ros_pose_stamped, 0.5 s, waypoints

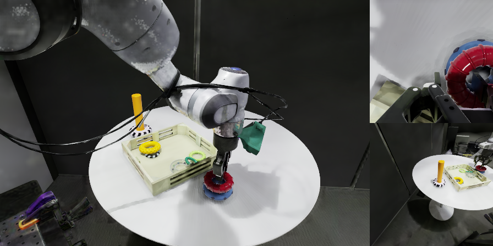R 644 -184 49, 2 2 -100, -94 -35 -2, 47. Camera 187 -489 531, 60 64 -48, 72 -69 0
pose: {position: {x: 0.6444, y: -0.1836, z: 0.0486}, orientation: {x: -0.821, y: 0.571, z: -0.002, w: 0.011}}
gripper: {position: 0.0470}

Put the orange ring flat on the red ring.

pose: {position: {x: 0.6315, y: -0.1361, z: 0.0980}, orientation: {x: -0.821, y: 0.571, z: 0.001, w: 0.010}}
gripper: {position: 0.0468}
